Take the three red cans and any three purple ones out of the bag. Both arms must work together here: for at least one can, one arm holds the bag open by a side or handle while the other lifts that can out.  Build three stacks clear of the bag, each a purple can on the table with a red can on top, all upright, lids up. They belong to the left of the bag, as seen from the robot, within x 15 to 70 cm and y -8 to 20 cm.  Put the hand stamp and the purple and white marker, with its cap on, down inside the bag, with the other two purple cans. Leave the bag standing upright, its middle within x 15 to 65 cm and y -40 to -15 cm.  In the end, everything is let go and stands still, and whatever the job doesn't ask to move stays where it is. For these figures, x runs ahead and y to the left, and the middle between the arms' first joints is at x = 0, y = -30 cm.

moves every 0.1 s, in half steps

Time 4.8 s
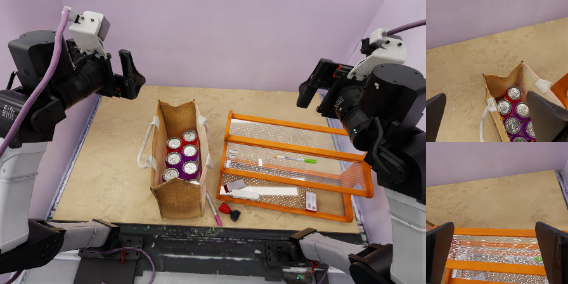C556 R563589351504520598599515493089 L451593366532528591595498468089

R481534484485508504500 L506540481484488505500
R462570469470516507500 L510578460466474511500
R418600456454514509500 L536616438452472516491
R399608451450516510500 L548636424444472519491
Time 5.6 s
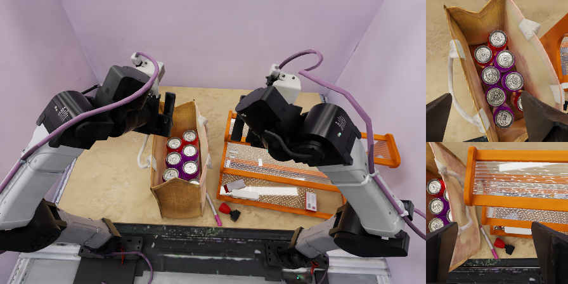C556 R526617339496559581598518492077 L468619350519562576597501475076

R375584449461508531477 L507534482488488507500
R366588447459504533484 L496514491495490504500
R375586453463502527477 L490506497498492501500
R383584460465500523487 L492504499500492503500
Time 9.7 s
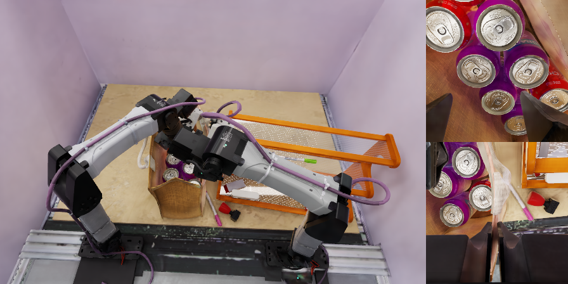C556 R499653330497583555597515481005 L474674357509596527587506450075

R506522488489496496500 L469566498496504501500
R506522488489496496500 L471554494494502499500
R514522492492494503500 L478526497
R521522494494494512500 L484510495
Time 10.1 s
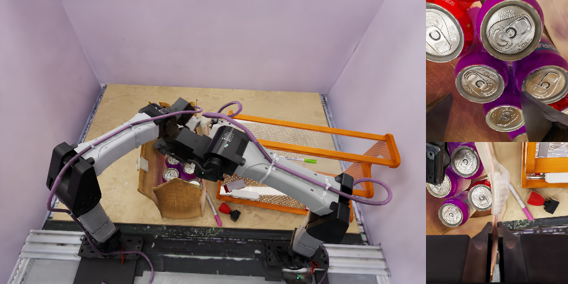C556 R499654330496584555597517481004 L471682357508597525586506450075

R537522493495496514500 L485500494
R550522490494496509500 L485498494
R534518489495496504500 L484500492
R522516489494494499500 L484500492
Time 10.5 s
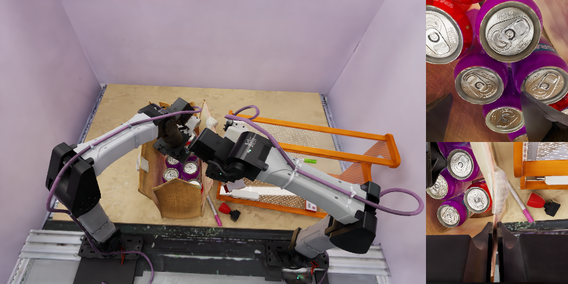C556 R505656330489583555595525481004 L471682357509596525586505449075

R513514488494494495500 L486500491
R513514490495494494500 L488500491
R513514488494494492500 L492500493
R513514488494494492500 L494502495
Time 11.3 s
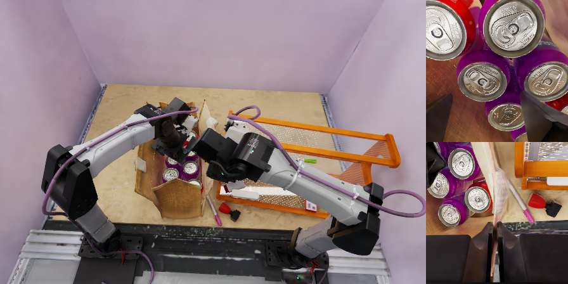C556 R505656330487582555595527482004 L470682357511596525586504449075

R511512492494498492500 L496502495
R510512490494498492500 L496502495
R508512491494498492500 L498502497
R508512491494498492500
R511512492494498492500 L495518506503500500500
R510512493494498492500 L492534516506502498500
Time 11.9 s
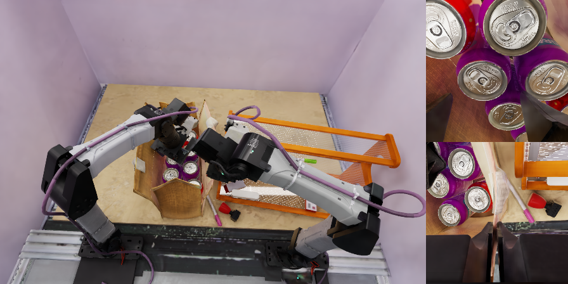C556 R505656330487582555595527482004 L469683356510597524586504449075

R510512493494498492500 L494556522
R508512491494498492500 L501568532506500498500
R510512490494498492500 L504568529503500498500
R510512490494498492500 L502568526500498500500
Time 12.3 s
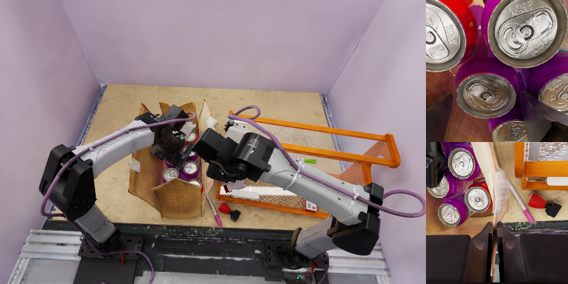C556 R505656330487582555595527482004 L468690356511596525586504449074

R508512491494498492500 L501556522
R510512493494498492500 L500544517
R510510493495498494500 L500534513
R510510493495498494500 L497530510
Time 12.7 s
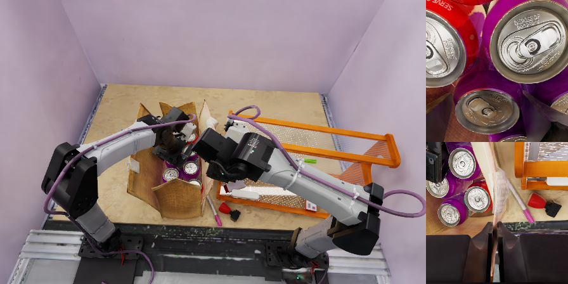C556 R505656330487583555595526482004 L469692358511596526586504449074

R508512491495498494500 L497530510
R508512491495498494500 L497530510
R508510491495498494500 L497530510
R508510491495498494500 L497530510
R508504491495498494500 L497530510496500505477
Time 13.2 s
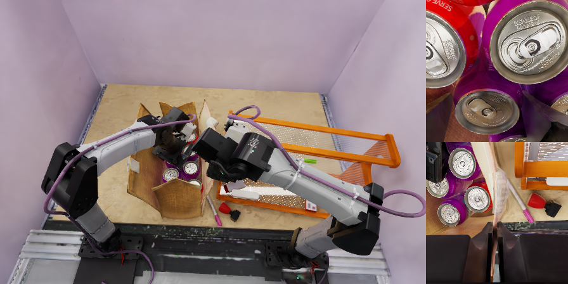C556 R505656330487583555595526482004 L469692358512596526586503449070

R510498493495498494500 L497530510496500505477
R510498493495500494500 L494506502496498505484
R510498493495500494500 L492484496495498504485
R508498491495498494500 L488456494495500504485
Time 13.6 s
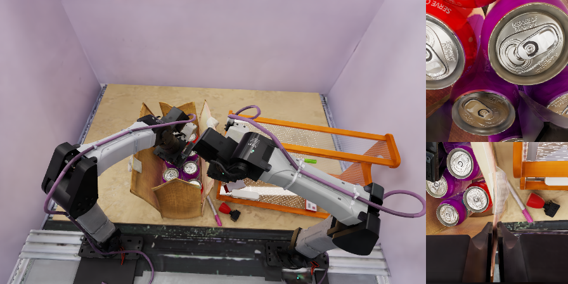C556 R505656330488583555595526482004 L469692358512596526586503448066

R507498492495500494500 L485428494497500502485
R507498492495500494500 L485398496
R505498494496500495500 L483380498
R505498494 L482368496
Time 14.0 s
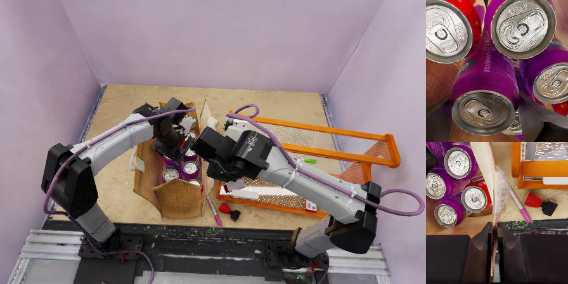C556 R505656330489584554595524482004 L468681357511597523586502449064

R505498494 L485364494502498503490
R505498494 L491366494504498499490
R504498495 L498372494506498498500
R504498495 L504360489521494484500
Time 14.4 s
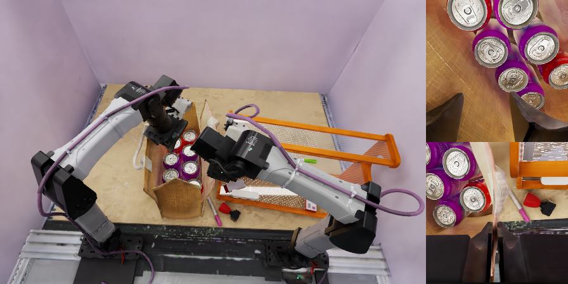C556 R506656330490584554596523482004 L466659357512595527586503450051

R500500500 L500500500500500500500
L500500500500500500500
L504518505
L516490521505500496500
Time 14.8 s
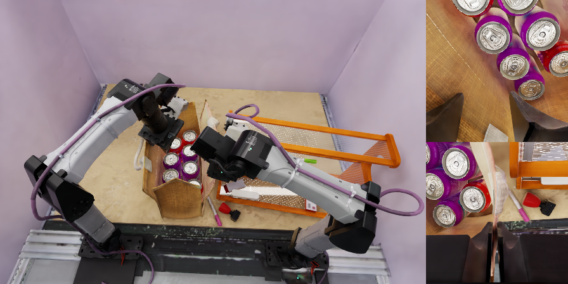C556 R506656330490584554596523482004 L464658353510596525587504450051

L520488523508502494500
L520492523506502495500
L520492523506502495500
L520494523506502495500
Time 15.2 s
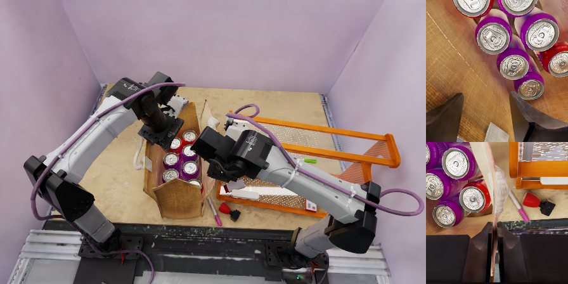C556 R506656330490584554596523482004 L464657354511596526587504450051

L518496521506502495500
L515500516
L514502515
L511498512
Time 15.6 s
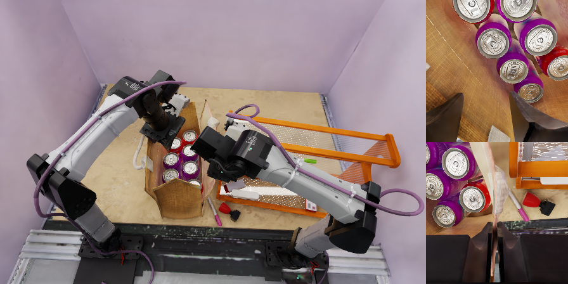C556 R506656330490584554596523482004 L465657356511596527587504450051

L509498508
L505496504
L504498502
hold
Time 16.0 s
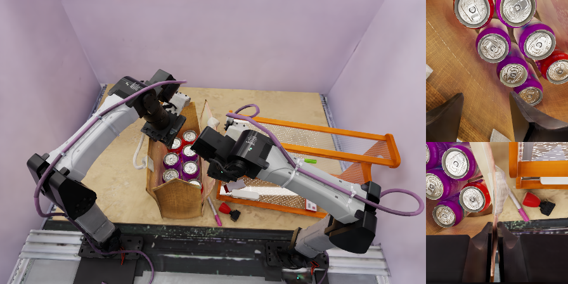C556 R506656330490584554596523482004 L466657357512595528586504450051

hold
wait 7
L511536512504502499509
L522574523509504498509
L523614520506508501517
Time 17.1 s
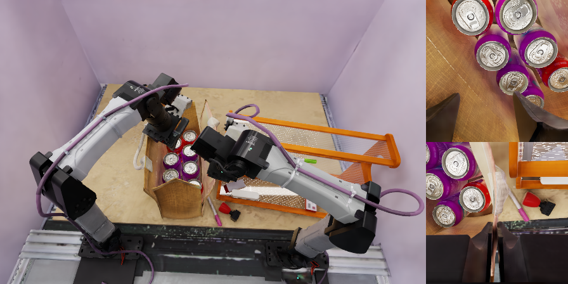C556 R506656330490584554596523481004 L467663358512595528586504449060

L520628510502510503511
L512600503502508503512
L506578498501506504505
L500546497
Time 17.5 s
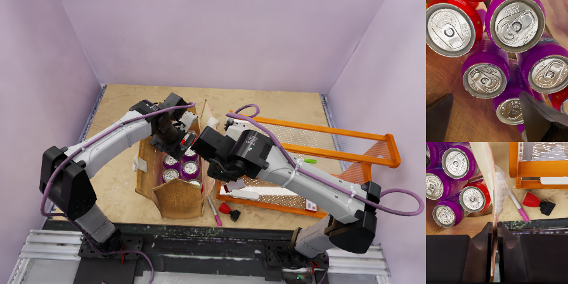C556 R506656330490584554596523482004 L469679358512596527584504446073

L495530494
L492518493
L488516491496500505500
L487516490496500505500
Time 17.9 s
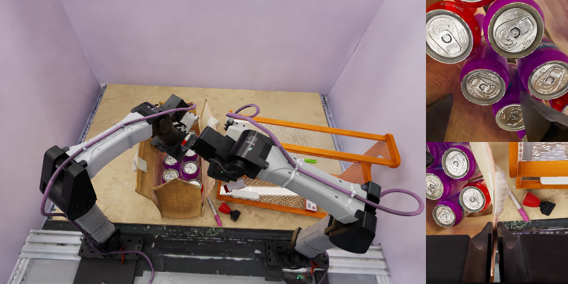C556 R506656330490584554596523482004 L470680359513595528584505445073

L487516490496500505500
L489514488496500505500
L490508490496500505500
L491504492
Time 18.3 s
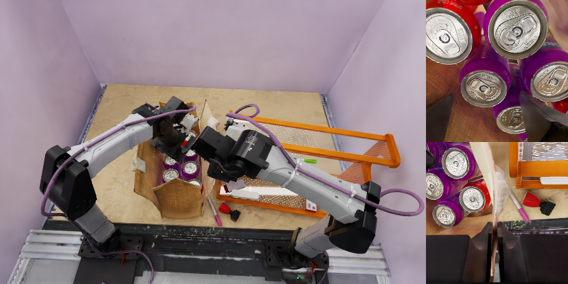C556 R506656330490584554596523482004 L469681358512596527583505445073

L492502493
L492502493
L494502492
L494502492
L494502492
L495502494
L496500495
L498500497
L499500496
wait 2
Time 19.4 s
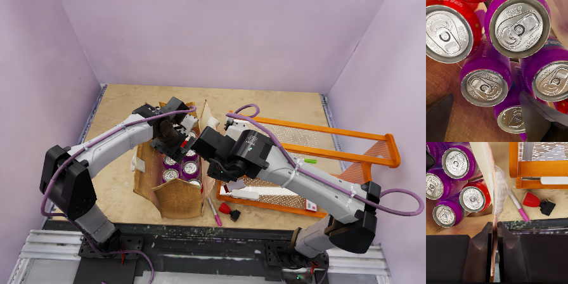C556 R506656330490584554596523482004 L469682358511596527583506445073

hold
hold
L501518504503500498500
L502536509506500495500
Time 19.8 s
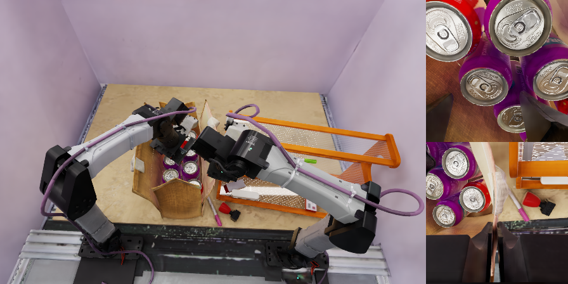C556 R506656330490584554596523482004 L468683357510596526583506445073

L502558509506500495500
L508566514508500494500
L508560514506500495500
L503554508503500498500
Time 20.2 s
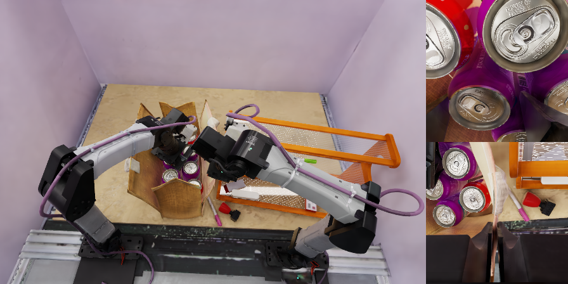C556 R506656330490584554596523482004 L468692357511596527583507445073

L501538504
L498528501
L496522498
L496520498
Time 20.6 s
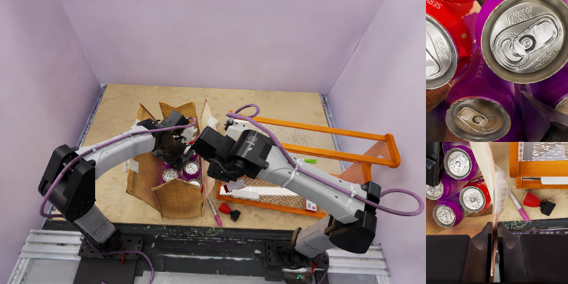C556 R506656330490584554596523482004 L468694357512595529583507445073

L498520497494500502500
L496518495494500502500
L496518498494500502500
L498518497494500502500
L498518497494500502477
L498518497494500502477
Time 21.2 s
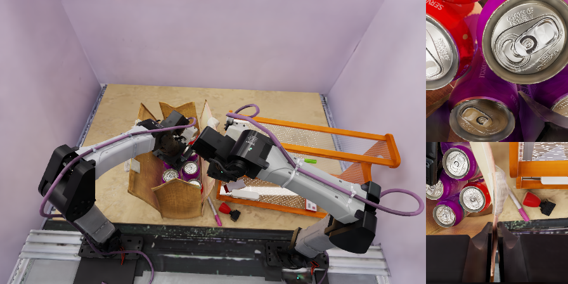C556 R506656330490584554596523482004 L468694357511595529583507444067

L496518495493498500484
L496518495493498500485
L496518495493498500485
L495518496494498502485
L494494495
L494472492
L495442496
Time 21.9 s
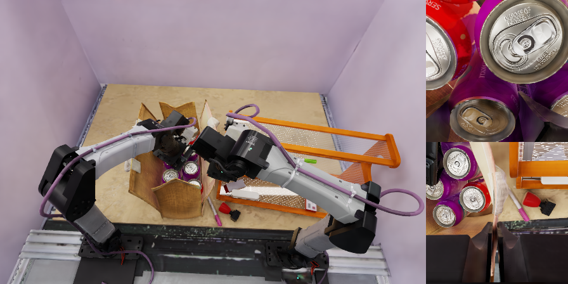C556 R506656330490584554596523482004 L469693357512595529583507444066

L493412500497498502490
L493384500
L491374502
L490370500
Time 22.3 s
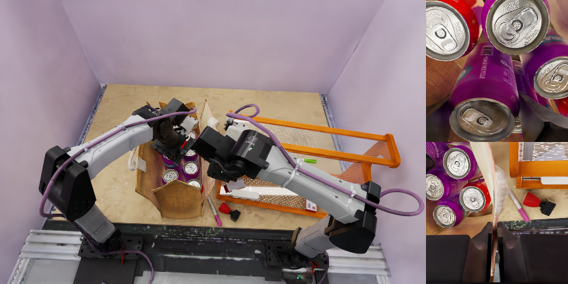C556 R506656330490584554596523482004 L468680357510596526582507444066

L492368499500498500490
L495362496505496496490
L500356497512494489490
L508334491528490474490
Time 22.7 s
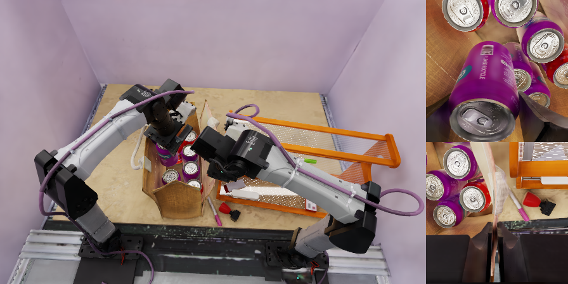C556 R506656330490584554596523482004 L467662356509596526583507445066

L515314486546486461490
L516294481559484451490
L517268475568484444490
L484270492571482448490
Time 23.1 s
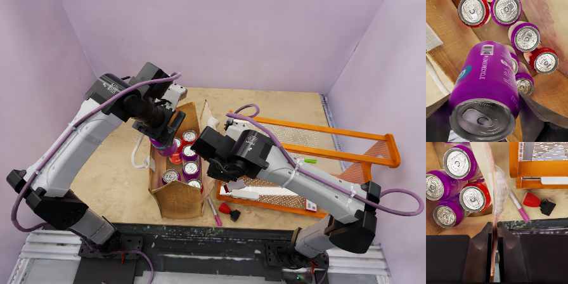C556 R506656330490584553596523482004 L467638351520588544587505450066

L451288511570476453490
L399352542554468472490
L363400567543460488490
L344430586538458497490
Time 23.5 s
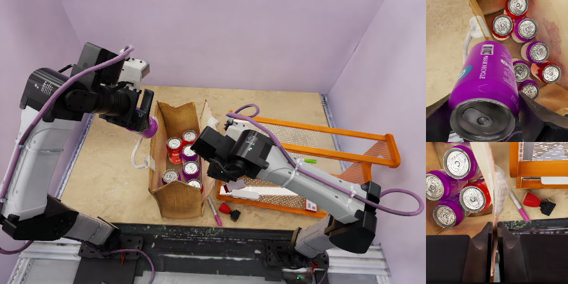C556 R506656330490584553596523482004 L449623354516578560595505469066

L348438593537464503490
L360460599535468504490
L369482605531470505490
L402532613521478502490
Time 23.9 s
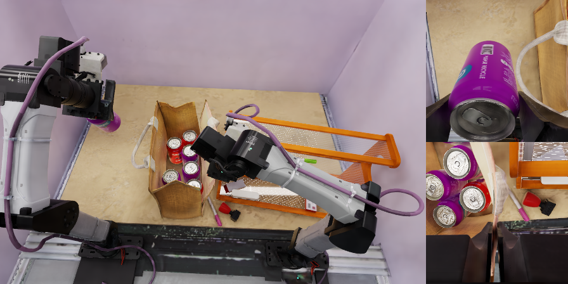C556 R506656330490584553596523482004 L422627361495581559599510494066

L431566619516484501490
L464598619509492498490
L484612619506494495490
L490616617506494495490
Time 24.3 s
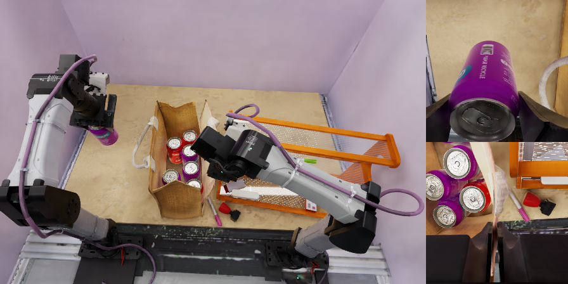C556 R506656330490584553596523482004 L415652366491591541599510499066

L489620616505492494490
L488620614505490494490
L486622612505490494490
L489606603509490496490
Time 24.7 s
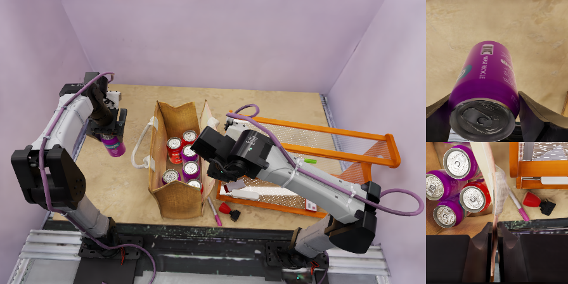C556 R506656330490584553596523482004 L413678373491597524600509501066

L492590593514492495490
L496558575519494496490
L497536562523494498490
L499510558526496498490
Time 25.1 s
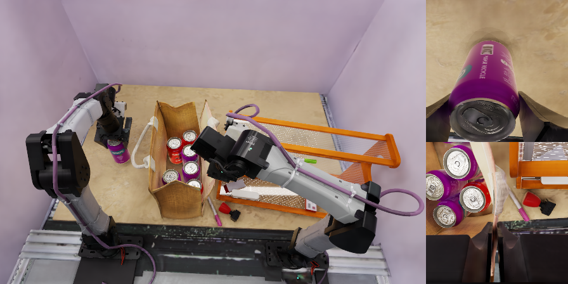C556 R506656330490584553596523482004 L413692375492598518600508502066

L500492557526496498490
L499482558528496497490
L499480558526496498490
L499480556525496497490
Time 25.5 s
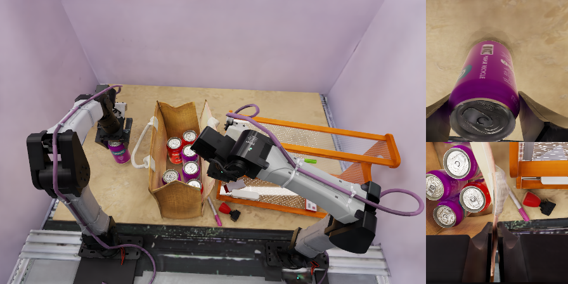C556 R506656330490584553596523482004 L412693376492598519600508503066

L499480553523496498490
L500480550523498498490
L499482543519498498490
L499482536516500498490
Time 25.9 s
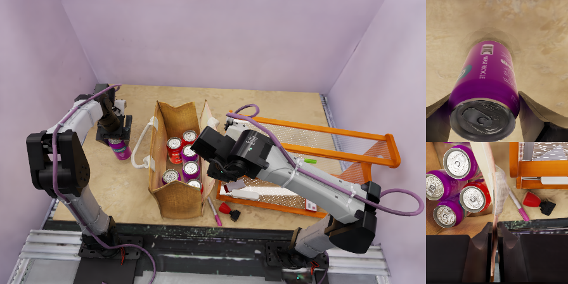C556 R506656330490584553596523482004 L413692379492597525600507504066

L499484526512500499490
L498488517508500501490
L500494507
hold
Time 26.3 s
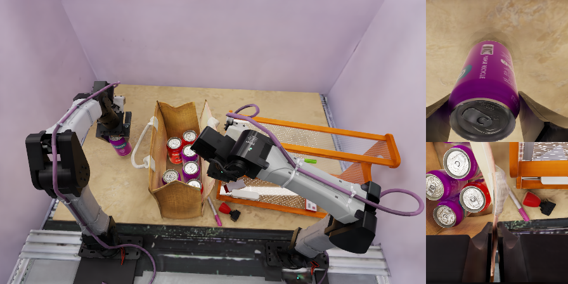C556 R506656330490584553596523482004 L412691382493595529600506505066

hold
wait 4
R500500500500500500505 L500506500
R500500500500500500505 L498512501
R488482497502500499528 L497520500
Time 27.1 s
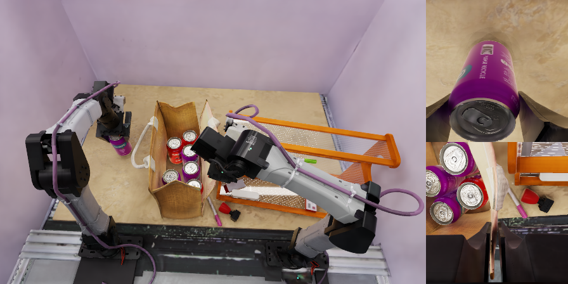C556 R506657328491586551596521482011 L412691383493595530600506505066

R474460502507502502526 L498526497
R469404505515494514519 L500526493497500500517
R473354510526490528500 L500526487494500499517
R508374497530468527506 L501486474489500498515
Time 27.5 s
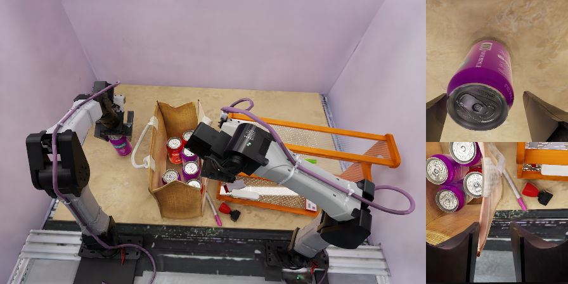C556 R504647326487585551597521489034 L412691384492595532600506505081

R537420480532446519505 L505450456480500497500
R563480463529432506508 L508400454485498496500
R560502463528426504505 L514366455491498494500
R532526476531424505506 L522348446500494493500
